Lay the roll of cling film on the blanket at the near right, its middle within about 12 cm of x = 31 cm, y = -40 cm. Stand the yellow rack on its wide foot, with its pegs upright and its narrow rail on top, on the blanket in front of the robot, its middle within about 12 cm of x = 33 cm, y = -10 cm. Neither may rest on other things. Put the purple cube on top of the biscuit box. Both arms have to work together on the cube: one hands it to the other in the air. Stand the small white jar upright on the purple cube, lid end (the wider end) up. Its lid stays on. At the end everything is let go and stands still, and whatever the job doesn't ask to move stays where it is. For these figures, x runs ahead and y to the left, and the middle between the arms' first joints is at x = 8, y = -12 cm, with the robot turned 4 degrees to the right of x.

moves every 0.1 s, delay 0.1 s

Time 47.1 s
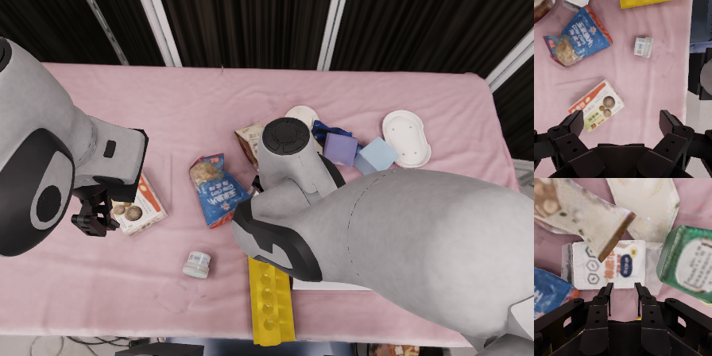C569 R505701311501600500591499459025e539557234 L437644294498600499490499400085e428557176

R492509503499498502500
R494507502
R496505501
R498501500
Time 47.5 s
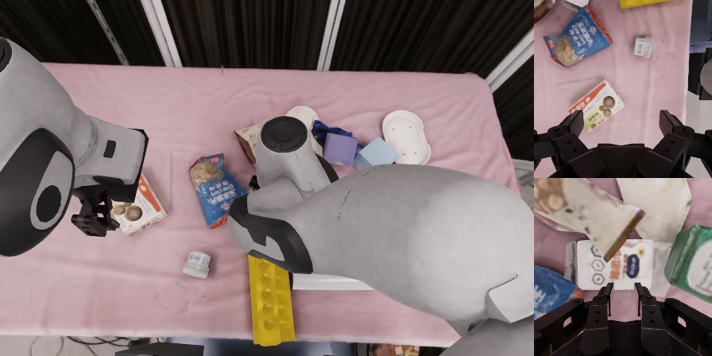C569 R503703311500600499592500460025e537558236 L437644294498600499490499400085e428557176

hold
R501497500
R501497500
R502497499
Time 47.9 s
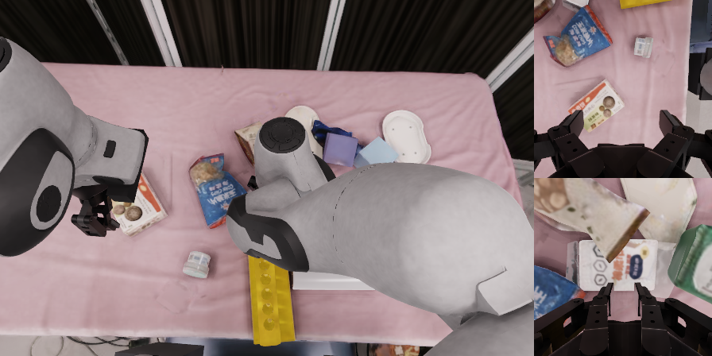C569 R502704312500600499592500461025e537559237 L437644294498600499490499400085e428557176

R502497499
R502497499
R502497499
R502497499
R502497498
R502498498
R502499498
R503500497
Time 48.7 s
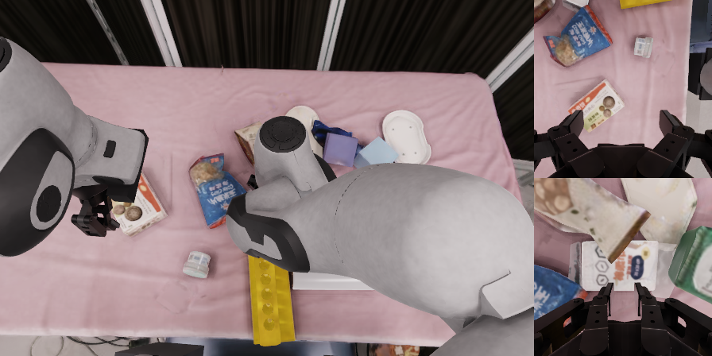C569 R502703312499600500592501461025e537558237 L437644294498600499490499400085e428557176

R503501497
R502501498
hold
hold
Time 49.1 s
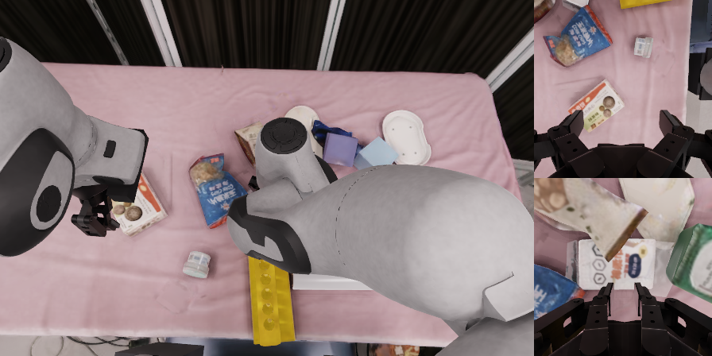C569 R502703311499600499592500461025e537558236 L437644294498600499490499400085e428557176

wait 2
R500503501
R500506501
R500509501
R500511501
R500513502
R500500500
R500500500
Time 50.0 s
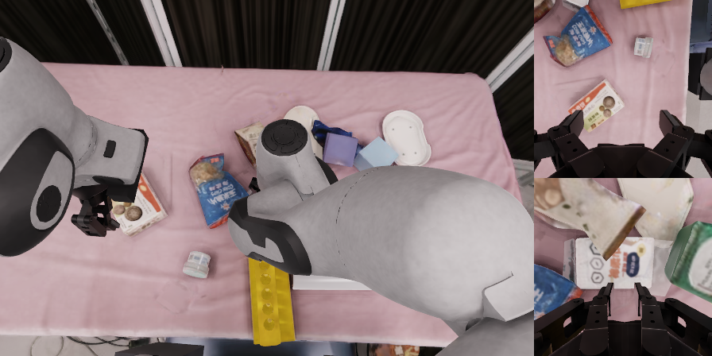C569 R503704310499600499592500461025e537558236 L437644294498600499490499400085e428557176

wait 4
R500503501
R500506501
R499509502
R499512503
R498513503
R498515504
R497517505
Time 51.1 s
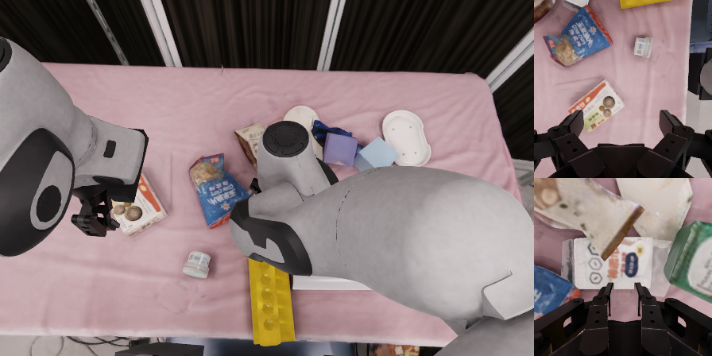C569 R503705310499600499592500460025e537558237 L437644294498600499490499400085e428557176

R497516505
R497516505
R496515505
R496515505
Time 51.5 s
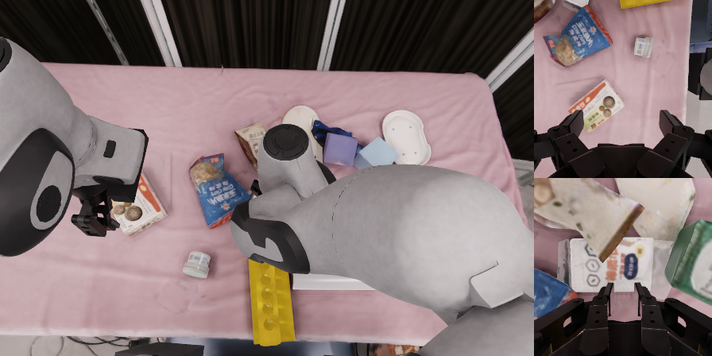C569 R503707310500600499592500460025e536559238 L437644294498600499490499400085e428557176

R496515505
R496513505
R496512505
R495510506
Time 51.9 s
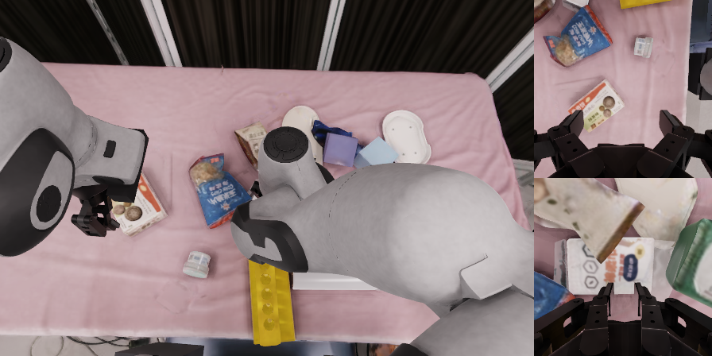C569 R504708310500600499592500460025e536560239 L437644294498600499490499400085e428557176

R495509506
R495508506
R495508506
R495508505
R496507505
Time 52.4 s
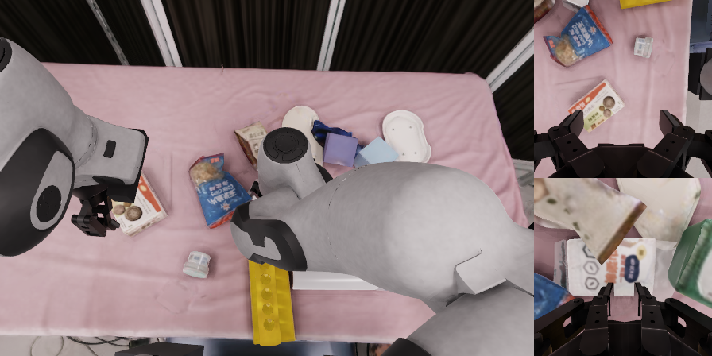C569 R503709310499600499592500460025e536560240 L437644294498600499490499400085e428557176

R498504503
R500500500
R500500500
hold
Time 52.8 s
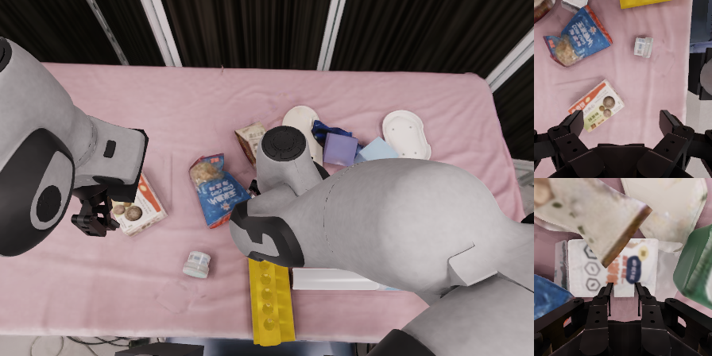C569 R502710312499600500592501460025e535561241 L437644294498600499490499400085e428557176

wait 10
R501509499
R501510499
R499510500500502500500
R498508501500504500500
R496508503500507500500
R493507504500510500500
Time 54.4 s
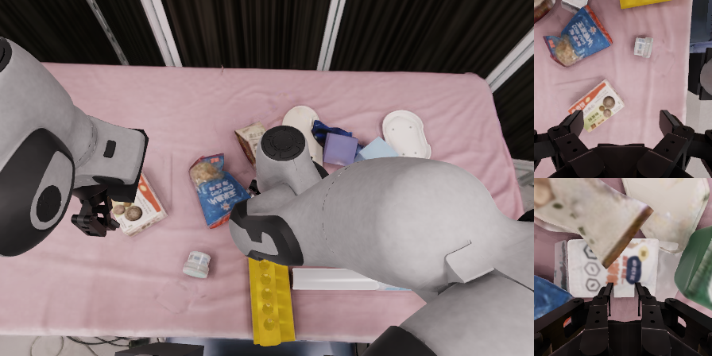C569 R502710312499600500592501460025e535561241 L437644294498600499490499400085e428557176

R491507506500514500500
R489506506500515500500
R488507507500516500500
R487507506500516500500
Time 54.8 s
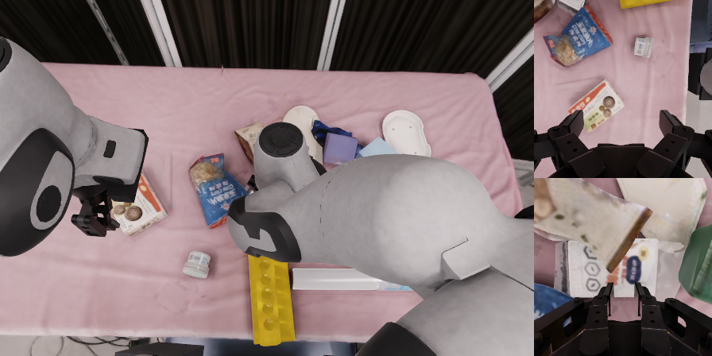C569 R501710314499600500588501452025e534562242 L437644294498600499490499400085e428557176

R489507504500513500500
R490506504500513500500
R491506504499514499500
R492506504499513499500
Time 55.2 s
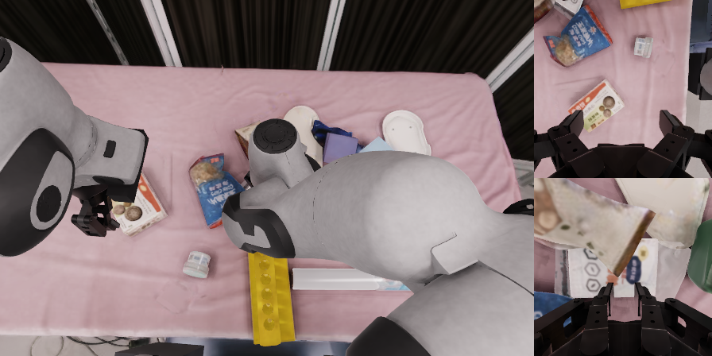C569 R499710316499600501582501443025e533563243 L437644294498600499490499400085e428557176

R492506505499513500500
R491506506500514500500
R493506504500512500500
R495506502500509500500
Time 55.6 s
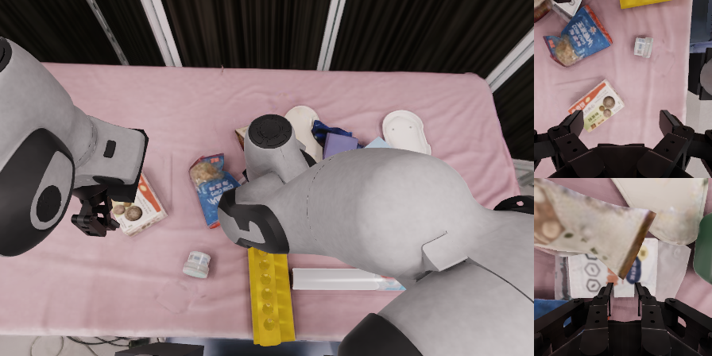C569 R498710317499600500578501437025e532564244 L437644294498600499490499400085e428557176

R496506500500506500500
R497505499500505500500
R500500500500500500500
hold
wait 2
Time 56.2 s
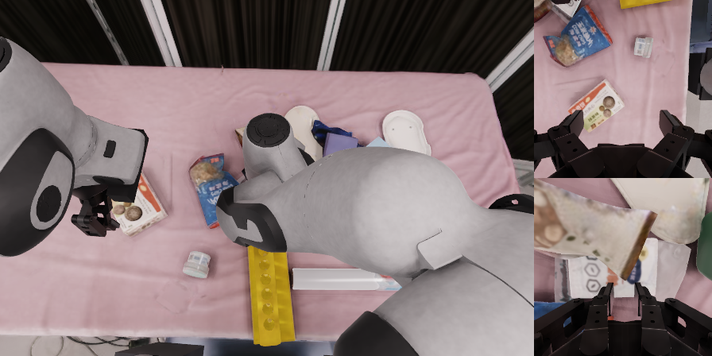C569 R497710318499600500576501435025e532564244 L437644294498600499490499400085e428557176

hold
hold
hold
hold
hold
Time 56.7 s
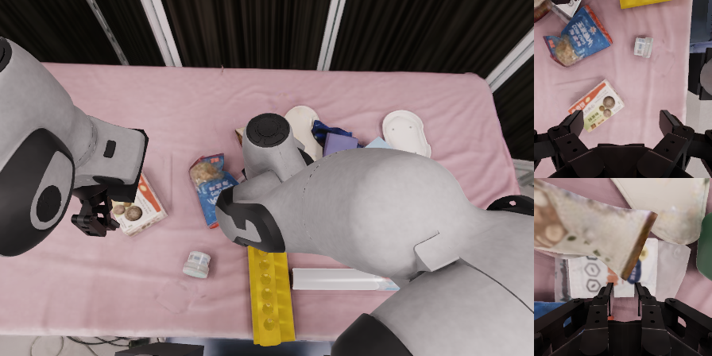C569 R497710318499600500576501435025e531564244 L437644294498600499490499400085e428557176

hold
hold
R500500500500502500500
R499501500500503500500
R498501501500507500500
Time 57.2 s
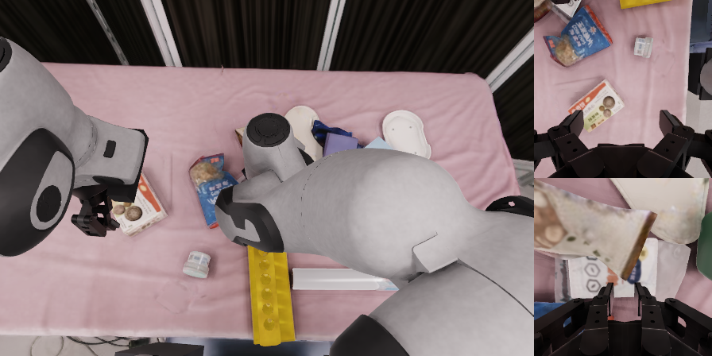C569 R497710318499600500576501435025e531564244 L437644294498600499490499400085e428557176

R497502503500511500500
R495503504500514500500
R494504505500516499500
R494504504500513499500
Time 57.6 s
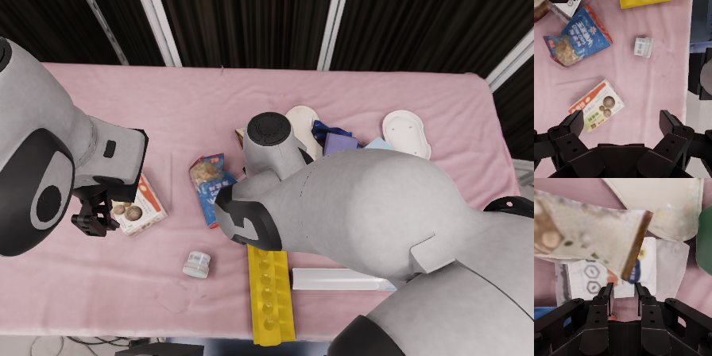C569 R497710318498600500571501430025e531564244 L437644294498600499490499400085e428557176

R495504502500509499500
R496505501500506500500
R497505500500504500500
R500500500500500500500
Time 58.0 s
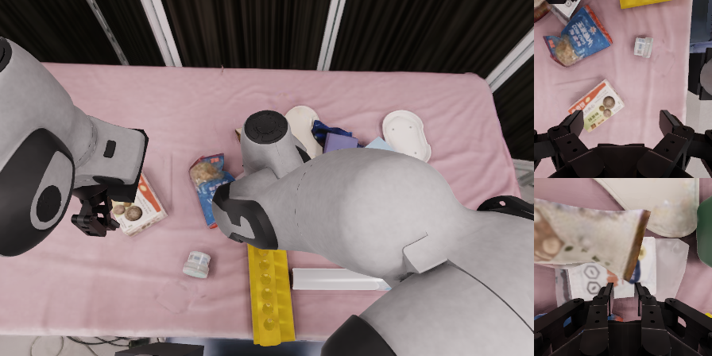C569 R496710319499600500565501424025e530565244 L437644294498600499490499400085e428557176

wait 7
R500493500
R500486500
R503467501
R505447503500498500500
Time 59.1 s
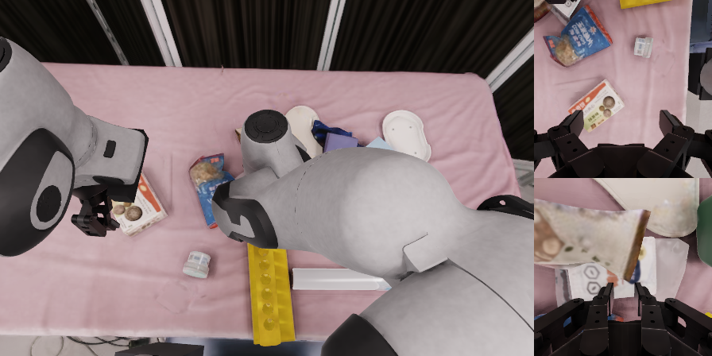C569 R496710319499600500565501424025e531564243 L437644294498600499490499400085e428557176

R520433512501491500509
R534425521501484501509
R543436524501481501522
R546450524501481501513
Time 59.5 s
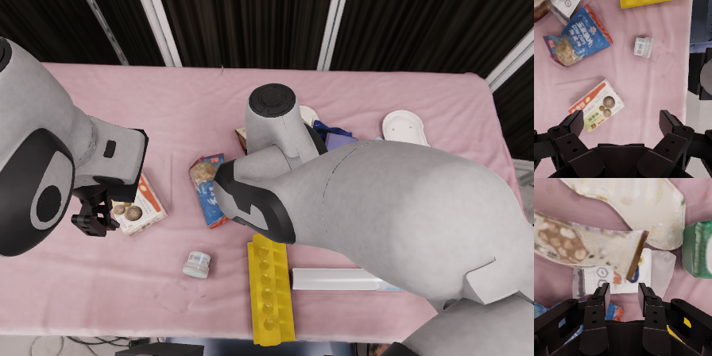C569 R500695324499600499571501430034e536560239 L437644294498600499490499400085e428557176

R544464522501481500513
R530478515501485500500
R529485515501485499513
R531489518500484499513
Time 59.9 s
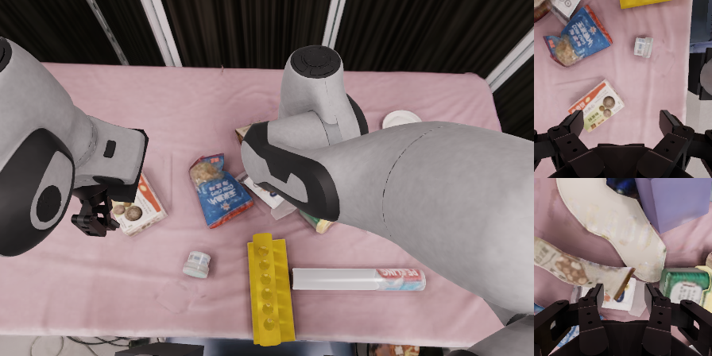C569 R512686331498600500581502441047e542557236 L437644294498600499490499400085e428557176

R536490522500482499512
R532491520500486500500
R534494523500486500513
R534497524500485500513
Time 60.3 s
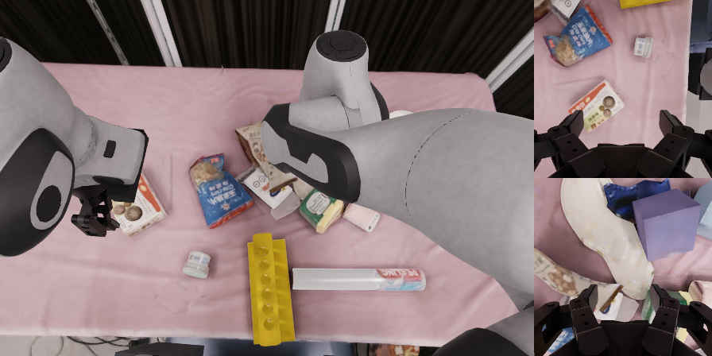C569 R522684336498600500589502455060e545557237 L437644294498600499490499400085e428557176

R535499526500484500512
R529499523500487500500
R527499521500489500513
R522498518500490501513
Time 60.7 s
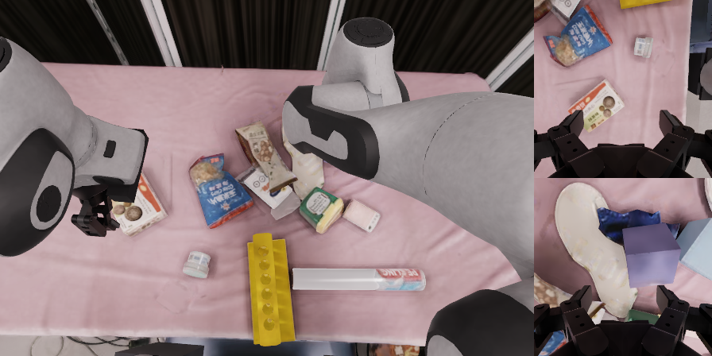C569 R532685343498600500594501467073e547559241 L437644294498600499490499400085e428557176

R519496516500490501512
R516495514500491501500
R513495512500493501500
R510495510500494501500
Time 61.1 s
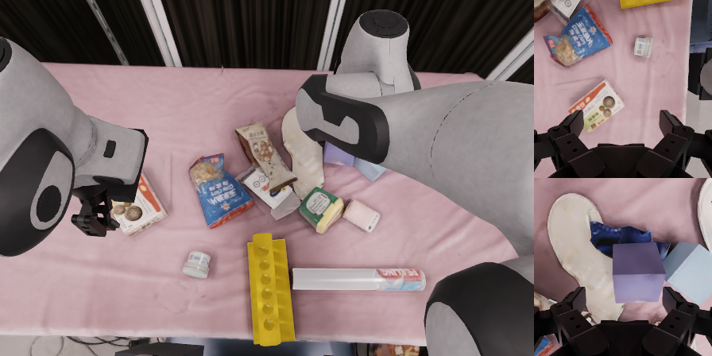C569 R538685347499600499597501475085e548561244 L437644294498600499490499400085e428557176

R508495508500495501500
R508495507500495501500
R508495507500495501500
R508495507500495501500
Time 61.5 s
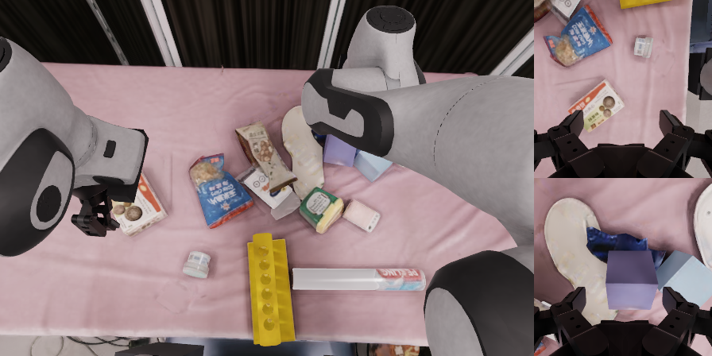C569 R541686349499600499598501480085e549562246 L437644294498600499490499400085e428557176

R506495506500496501500
R504494504500497501500
R502494503
R500494502
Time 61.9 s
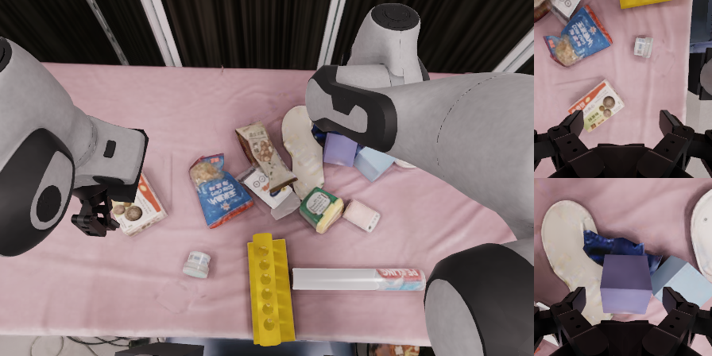C569 R543686350499600499598501482085e549562247 L437644294498600499490499400085e428557176

R500494501
R500494501
R500494501
R500495500
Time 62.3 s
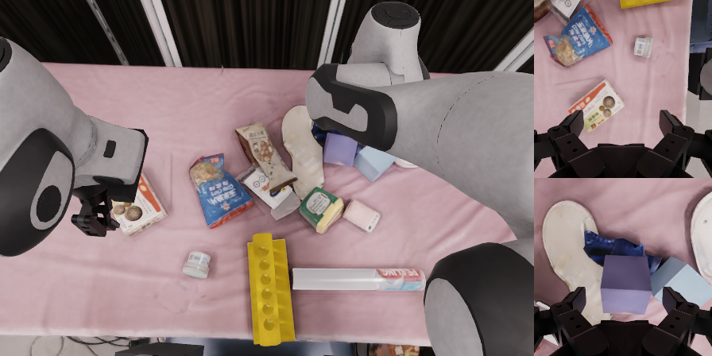C569 R543685350499600499599501483085e549562247 L437644294498600499490499400085e428557176

R500497500
R500498499
R500498498
R500499498
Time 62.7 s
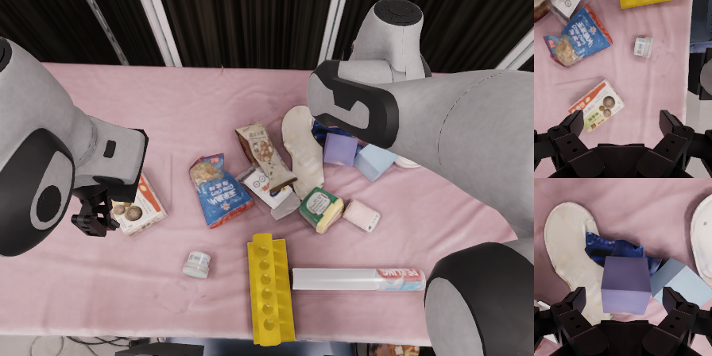C569 R543685351498600499599502484085e549562247 L437644294498600499490499400085e428557176

R499499498
R499499498
R499499498
R499499498
R499499498
R499499498
R499500498
R499500498
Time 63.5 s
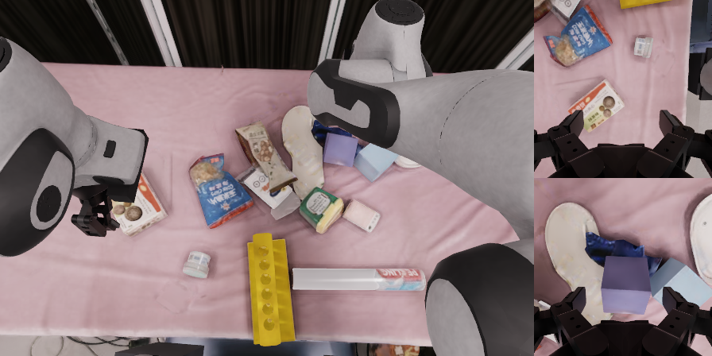C569 R543684351498600499599502484085e549562247 L437644294498600499490499400085e428557176

R499501498
hold
hold
hold
hold
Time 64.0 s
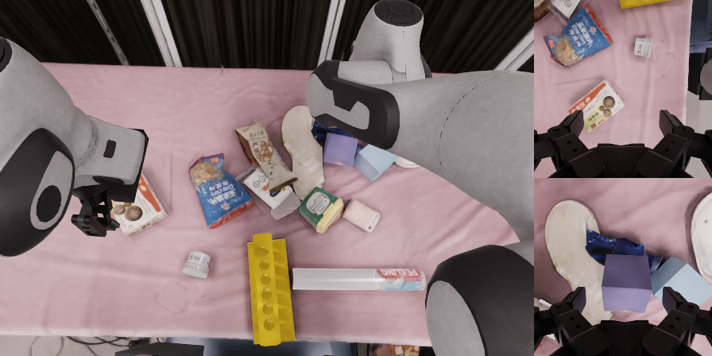C569 R542684350498600499599502484085e549562246 L437644294498600499490499400085e428557176

hold
R501503500500502500500
R502507498500503500500
R503516496500505500500
R503522496501506500500
R502523498501506499500
R501524501502505499500
